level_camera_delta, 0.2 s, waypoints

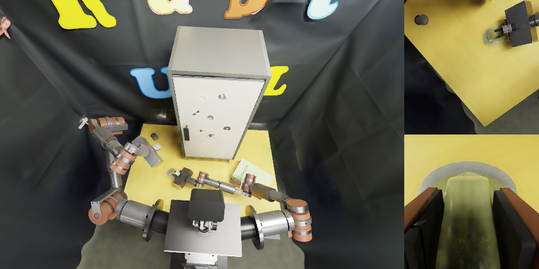R -190 1344 434, -69 57 45, 55 1 84, 23. L -227 807 366, 1 93 36, 66 26 -70, 72. Camera 1396, 2 86 51, 100 -2 0

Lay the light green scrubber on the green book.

R500495500500500500493 L500500500
